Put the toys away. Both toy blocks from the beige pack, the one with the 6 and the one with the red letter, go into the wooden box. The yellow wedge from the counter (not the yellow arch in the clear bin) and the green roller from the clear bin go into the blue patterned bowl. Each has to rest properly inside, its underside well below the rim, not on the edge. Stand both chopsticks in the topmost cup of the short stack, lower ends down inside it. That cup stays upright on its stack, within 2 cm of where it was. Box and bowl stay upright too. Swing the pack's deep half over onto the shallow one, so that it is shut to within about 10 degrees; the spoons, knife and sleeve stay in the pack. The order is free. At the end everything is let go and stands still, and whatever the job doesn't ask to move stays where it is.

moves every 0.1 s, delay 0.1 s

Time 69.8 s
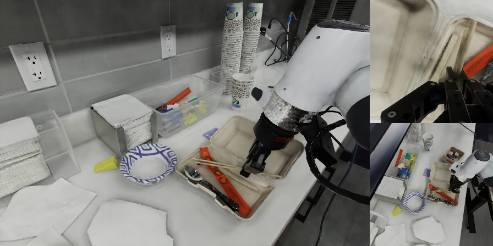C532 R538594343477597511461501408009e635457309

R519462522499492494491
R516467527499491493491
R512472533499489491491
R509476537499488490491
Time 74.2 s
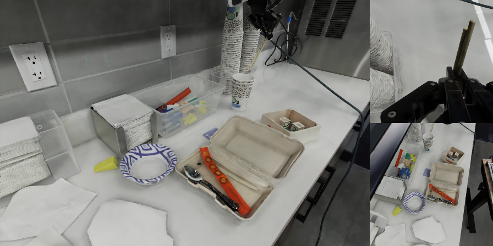C532 R577536456550580532553501415009e614473339

R485514516498493500491
R485514514498493500491
R484514512498494500491
R483515510498494500491
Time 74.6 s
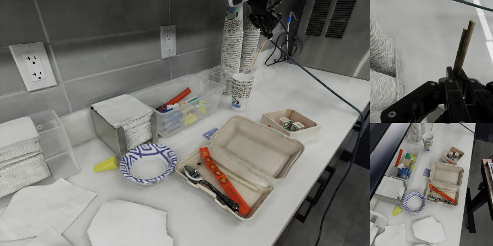C532 R577536459550580533554501416009e614473339

R483515508498494500491
R483515508498494500491
R483515507498494501491
R485513506498496501491
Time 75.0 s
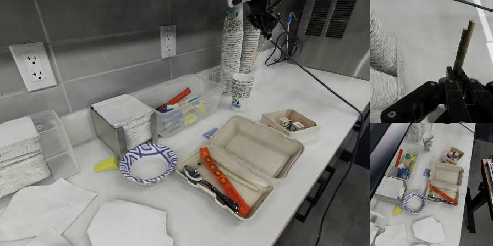C532 R576537460550580534556500417009e613474340

R489510503498497501491
R492506500
R495502498
R498499497
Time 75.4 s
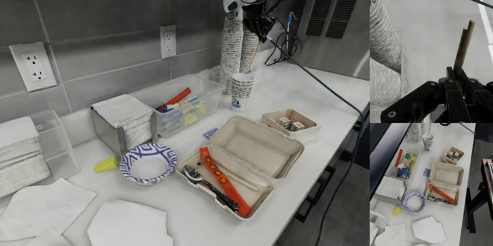C532 R574540461549580535559499419009e611476342

R500498497
R501499497
R502500497
R503500497
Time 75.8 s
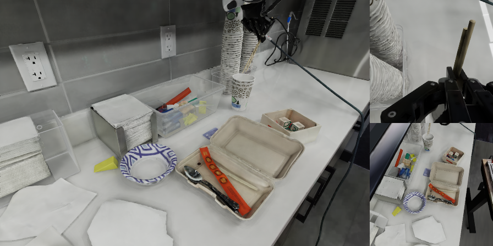C532 R572540461548581535559500419009e611476342

R502500497
R502500497
R502499497
R502499497
R502499497
R502500497
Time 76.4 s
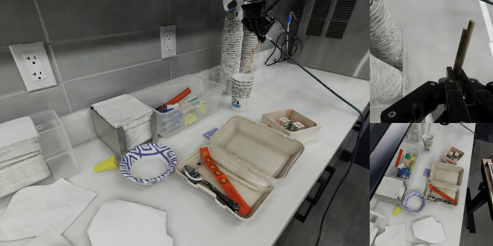C532 R572540461548581534559500419009e611476342

R502501497
R502501498
hold
hold
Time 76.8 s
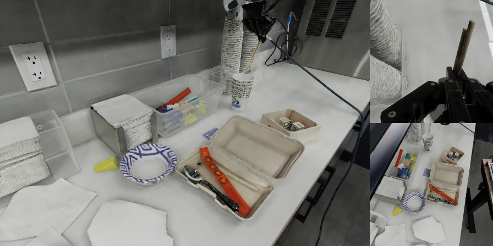C532 R573540461548581534559499419009e612476342

hold
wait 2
R496512498503501497491
R493525495504501495491
R491535494506501493491
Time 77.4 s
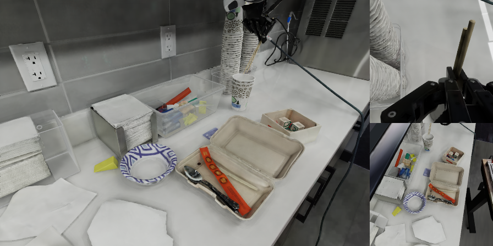C532 R573541460548581534559499419009e612476341

R489540496508500491491
R488540500509500492491
R490536503508499493491
R492525506507499495491
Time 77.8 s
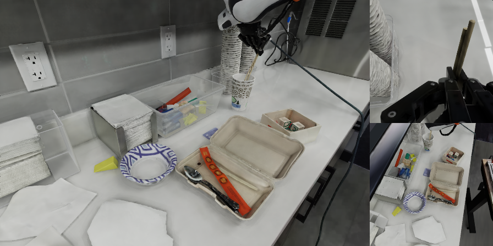C532 R571551456553577535558497418009e609477341

R494519508506499497491
R495515509506500497491
R495514509506500498491
R495510509506500498491
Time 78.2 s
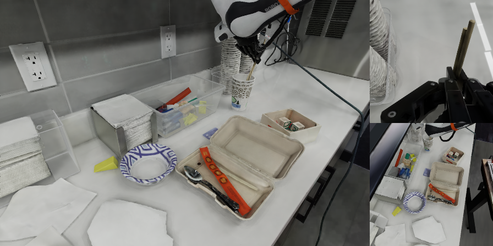C532 R570558455556574537558496419009e607478341

R494510509506499498491
R494509509506499498491
R494510509506499498491
R495509509505499498491
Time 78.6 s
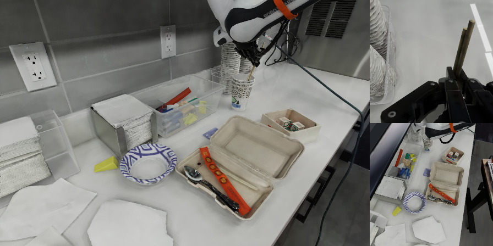C532 R569561455557574537558497418009e606479341

R495509509505499498491
R495509509505499498491
R495507510505499498525
R495505510505499498525
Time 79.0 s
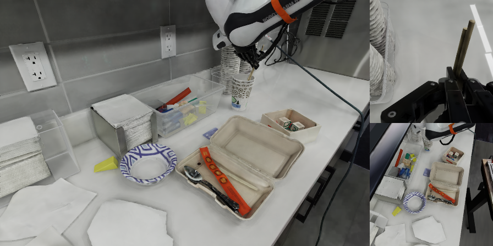C532 R569564454557573538558497418010e605480341

R495503510505499498524
R495501510505499499516
R495501510505499499507
R496501509504500499500
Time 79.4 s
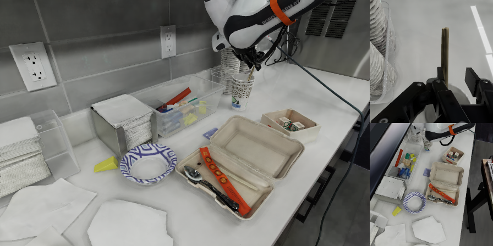C532 R569564455557572539558498419035e605480341

R498501507503500499500
R499500506
R499498504
R499498502
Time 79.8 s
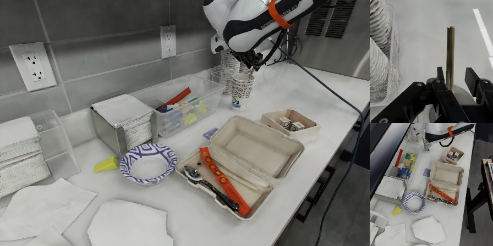C532 R568565456558571541558499419035e604481342

R500498501
hold
hold
hold
